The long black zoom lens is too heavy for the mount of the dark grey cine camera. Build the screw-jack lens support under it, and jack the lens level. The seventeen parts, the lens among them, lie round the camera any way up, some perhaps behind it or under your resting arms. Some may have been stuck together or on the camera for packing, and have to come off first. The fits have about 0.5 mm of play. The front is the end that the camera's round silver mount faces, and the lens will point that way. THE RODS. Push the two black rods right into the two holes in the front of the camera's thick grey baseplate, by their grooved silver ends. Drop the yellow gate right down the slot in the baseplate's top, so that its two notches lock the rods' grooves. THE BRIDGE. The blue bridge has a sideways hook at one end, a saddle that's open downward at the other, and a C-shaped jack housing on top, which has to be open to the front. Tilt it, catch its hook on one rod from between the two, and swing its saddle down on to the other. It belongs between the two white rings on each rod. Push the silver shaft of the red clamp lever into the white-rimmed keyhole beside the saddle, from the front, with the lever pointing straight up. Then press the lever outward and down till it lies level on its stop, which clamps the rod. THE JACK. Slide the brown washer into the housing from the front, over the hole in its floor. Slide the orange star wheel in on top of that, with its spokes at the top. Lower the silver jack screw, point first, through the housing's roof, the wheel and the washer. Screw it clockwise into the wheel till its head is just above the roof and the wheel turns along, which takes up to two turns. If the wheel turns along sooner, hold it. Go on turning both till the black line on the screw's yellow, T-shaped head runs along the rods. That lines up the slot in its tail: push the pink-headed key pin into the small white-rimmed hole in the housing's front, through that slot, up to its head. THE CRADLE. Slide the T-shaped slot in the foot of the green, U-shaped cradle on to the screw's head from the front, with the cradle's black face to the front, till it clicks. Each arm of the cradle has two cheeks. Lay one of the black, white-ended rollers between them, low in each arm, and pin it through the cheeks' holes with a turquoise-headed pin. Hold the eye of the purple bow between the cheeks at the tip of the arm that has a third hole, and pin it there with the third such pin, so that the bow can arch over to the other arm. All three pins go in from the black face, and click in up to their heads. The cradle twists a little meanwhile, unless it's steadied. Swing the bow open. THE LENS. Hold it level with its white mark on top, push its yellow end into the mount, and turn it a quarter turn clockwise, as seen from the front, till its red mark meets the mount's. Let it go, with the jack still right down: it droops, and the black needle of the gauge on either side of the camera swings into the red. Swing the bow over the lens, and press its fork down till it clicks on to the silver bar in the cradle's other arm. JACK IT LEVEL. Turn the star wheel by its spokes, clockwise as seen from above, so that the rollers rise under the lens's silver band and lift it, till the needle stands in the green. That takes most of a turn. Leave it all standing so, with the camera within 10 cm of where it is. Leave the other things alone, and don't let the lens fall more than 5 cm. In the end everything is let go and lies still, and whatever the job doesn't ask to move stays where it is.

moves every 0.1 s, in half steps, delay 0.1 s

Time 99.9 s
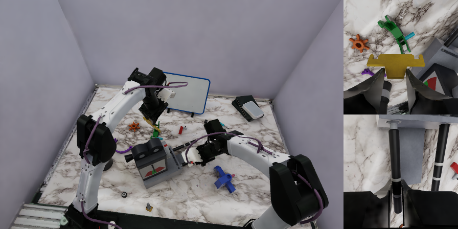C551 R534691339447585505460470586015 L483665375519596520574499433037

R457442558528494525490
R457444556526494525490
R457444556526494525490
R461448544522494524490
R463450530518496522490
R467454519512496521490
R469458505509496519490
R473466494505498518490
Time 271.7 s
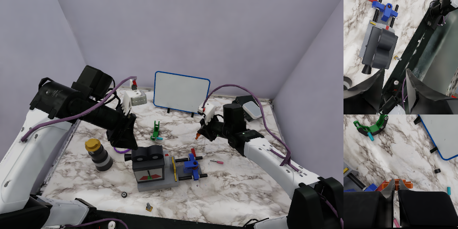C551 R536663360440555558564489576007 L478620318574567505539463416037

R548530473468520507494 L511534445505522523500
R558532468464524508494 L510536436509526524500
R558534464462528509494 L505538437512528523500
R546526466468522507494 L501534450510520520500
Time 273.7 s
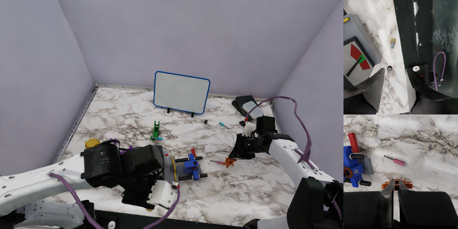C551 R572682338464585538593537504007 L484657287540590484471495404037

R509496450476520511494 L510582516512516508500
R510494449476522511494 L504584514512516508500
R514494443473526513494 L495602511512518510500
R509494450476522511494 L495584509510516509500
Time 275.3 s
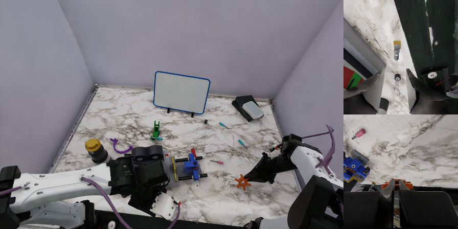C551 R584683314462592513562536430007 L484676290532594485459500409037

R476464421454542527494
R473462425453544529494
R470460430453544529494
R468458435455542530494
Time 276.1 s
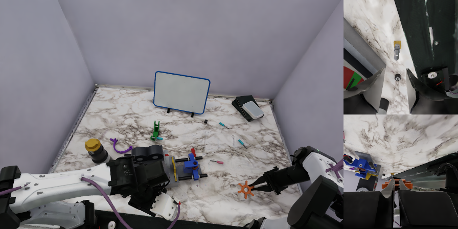C551 R583679304452588502528517405007 L484676290532594485459500409037

R451492541468526528494
R446494565476522524494
R456490566486520519494
R454492572491518516494
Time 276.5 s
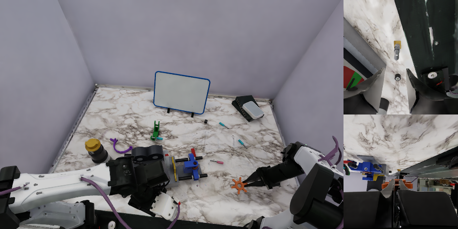C551 R577682310446584494521506403007 L484676290532594486459500409037

R450496572491518516494
R440502578491514516494
R450494560493512517494
R447494557495512517494
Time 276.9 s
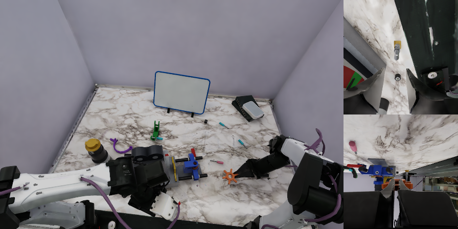C551 R570686320445583493520504402007 L484676290532594486459500409037

R442494557493512517494
R433498559493510517494
R443494549493508517494
R448490538493510517494
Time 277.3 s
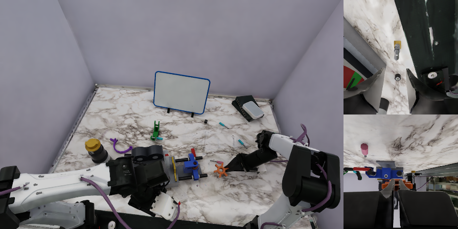C551 R563690327443582492519503402007 L484676290532594486459500409037

R455484530493510517494
R452484527493508515494
R452484520491506516494
R461482517491506514494
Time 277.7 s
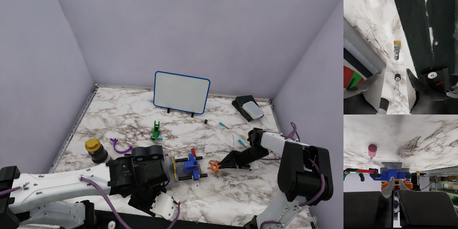C551 R557691330442581492518503402007 L484676290532594486459500409037

R469480513491508514494
R470476509494508513494
R468476507494506513494
R467476504493506515494
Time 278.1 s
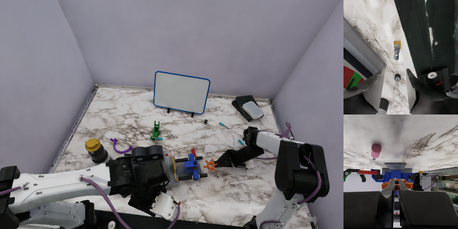C551 R555692332442581493517503401007 L484676290532593485459500409037

R466476500491504514494
R471476497491506514494
R478476495492504512494
R483476495492504512494
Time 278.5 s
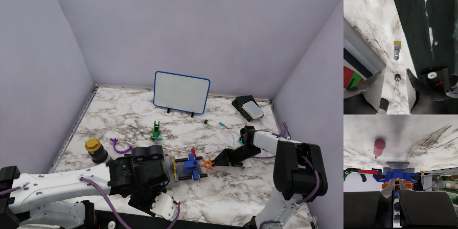C551 R552692333441581493516503401007 L484676290532593485459500409037

R485476493492504512494
R486476491492504512494
R486476491492504512494
R488478492492502512494
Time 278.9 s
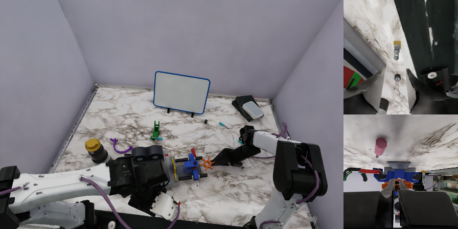C551 R552692333440580494515504401007 L484676290532593485459500409037

R490482491491502508494
R494486492494500506494
R497490497
R499494502
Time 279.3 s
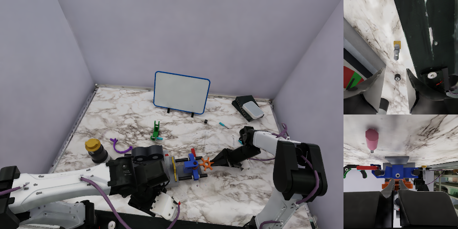C551 R550690332436577491514500401007 L484676290532593485459500409037

R501496504
hold
hold
hold
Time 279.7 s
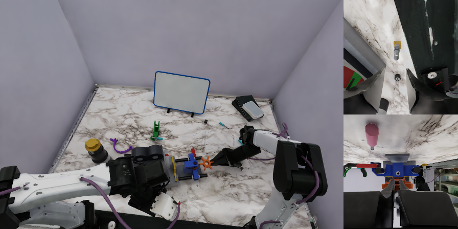C551 R550689332436576491514500401007 L484676290532593485459500409037

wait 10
R492504500500500500504
R482504498499498502500
R478504497
R477504499
R485502502
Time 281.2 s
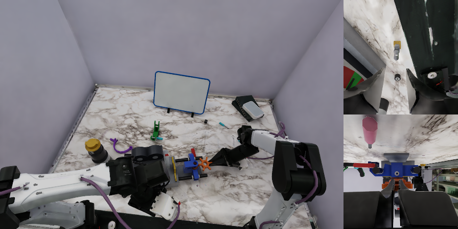C551 R547689332437577490517501402007 L484676290532593485459500409037

R489498501
R494496500
R494494500
R490494499
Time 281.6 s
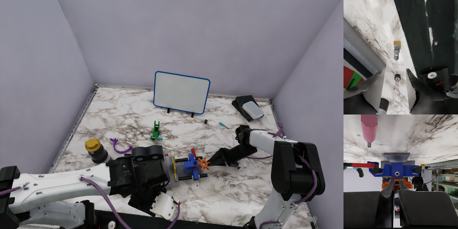C551 R547689332437577489517500401007 L484676290532593485459500409037

R486494498
R480494498
R478496497
R474496496
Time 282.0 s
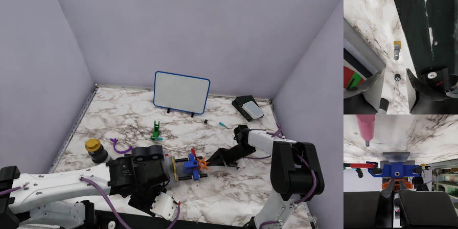C551 R545689332437577489518500402007 L484676290532593485459500409037

R472496495501504504500
R468498490498504506500
R463498491498502506500
R459498489498502506500
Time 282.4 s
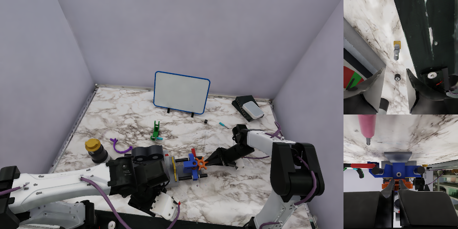C551 R544689332438578490516500401007 L484676290532593485459500409037

R454496488500500508500
R450498484497500510500
R444498485498500512500
R442498484498498514500
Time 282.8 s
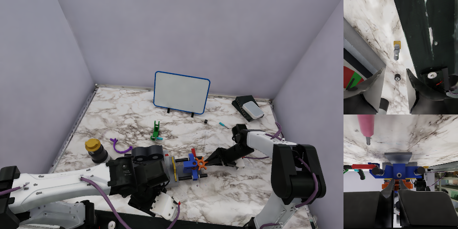C551 R544689332440580491514500401007 L484676290532593485459500409037

R444498485498498514500
R443496486497496516500
R443496486497496518500
R443494486498496518500
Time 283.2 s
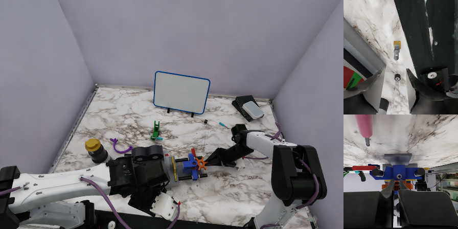C551 R544690332442581492514500401007 L484676290532593485459500409037

R443494486498496520500
R443494486498496520500
R443492486498496520500
R443492486498496520500
R454492488498496520500
R464492489498496520500
R474492490498496520500
R482490490498496520500
R490490493496496520500
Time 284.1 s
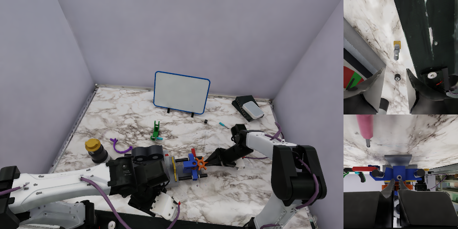C551 R544690332443582492515501401007 L484676290532593485459500409037

R495490494496498520500
R499490496494498519500
R506490495495500515500
R509490497494500513500
